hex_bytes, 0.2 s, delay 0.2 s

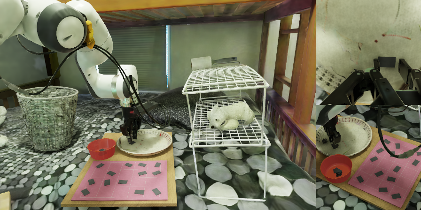R -138 444 922, 0 100 -1, -51 -1 -86, 36. Camera 488, -1 29 96, 100 4 0

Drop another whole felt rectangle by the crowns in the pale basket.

8ED97C7947FD8038097E8
